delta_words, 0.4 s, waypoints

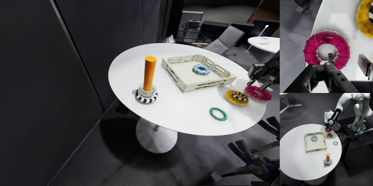R 551 298 342, 0 100 -1, -90 0 43, 50. Camera 350, 1 72 69, 100 -1 0

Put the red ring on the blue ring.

R left 1 down 27 away 6 tipaway 0 close 1
